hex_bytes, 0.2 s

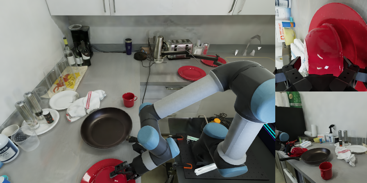R -89 730 291, -81 55 -20, 54 83 13, 85. Camera 801, 0 62 78, 100 0 0

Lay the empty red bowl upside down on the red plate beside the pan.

80584877780380980D002
